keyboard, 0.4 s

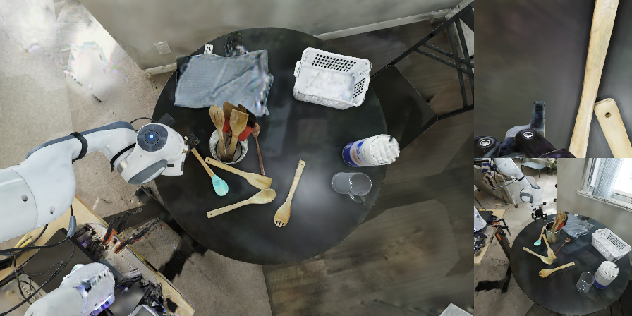R -192 875 87, 2 100 0, 71 -2 70, 71. Camera 1005, 0 100 8, 100 0 0

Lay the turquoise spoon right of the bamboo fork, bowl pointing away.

> d4 f20 w1 e3
